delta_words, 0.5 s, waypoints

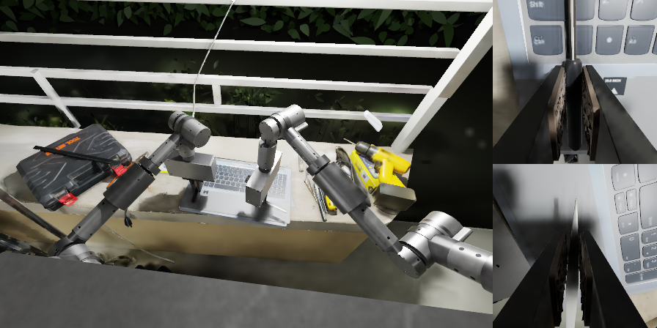R 50 657 382, -1 100 -1, 44 1 90, 7. L -169 688 447, 0 100 -1, 98 0 -18, 10. Base. Head 7 51. Camera 722, 0 78 62, 100 0 0

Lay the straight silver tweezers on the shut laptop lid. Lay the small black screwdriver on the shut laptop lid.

R left 27 down 8 near 18 ccw 13 close 7 L close 10 B500500500 E500500
